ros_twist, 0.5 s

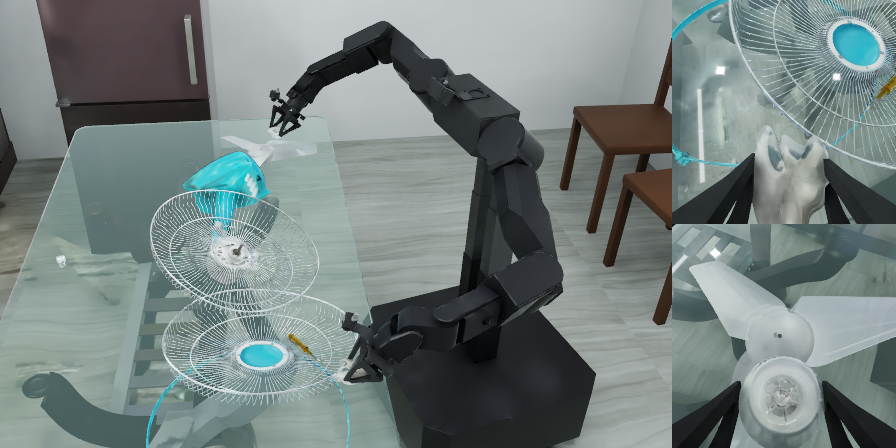R 355 -644 88, 68 15 -72, 21 -98 0, 62. L 530 523 136, 63 -27 -72, -43 -90 -4, 47. Camera 907 1487 1201, -28 -78 -56, -94 34 0

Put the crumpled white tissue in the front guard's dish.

right_twist: {linear: {x: 0.000, y: 0.000, z: 0.000}, angular: {x: 0.00, y: 0.00, z: 0.00}}
right_gripper: {position: 0.021}
left_twist: {linear: {x: 0.065, y: -0.097, z: 0.016}, angular: {x: 0.02, y: -0.02, z: 0.02}}
left_gripper: {position: 0.003}
